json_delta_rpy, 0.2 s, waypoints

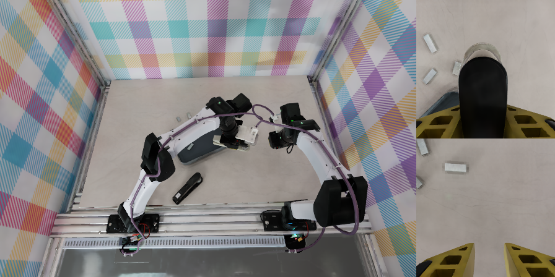R 295 -277 124, 36 3 -93, 22 -97 5, 23. L 283 -107 147, 2 -32 -95, -95 30 -12, 26. Camera -164 2 951, 50 0 -87, -1 -100 -1

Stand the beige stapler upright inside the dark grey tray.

{"right": {"position": {"x": 0.2, "y": 0.0, "z": 0.1}, "grip": 0.25}, "left": {"position": {"x": 51.0, "y": 45.1, "z": 14.0}, "rotation": {"roll": -2.5, "pitch": 0.4, "yaw": 16.6}, "grip": 0.15}}
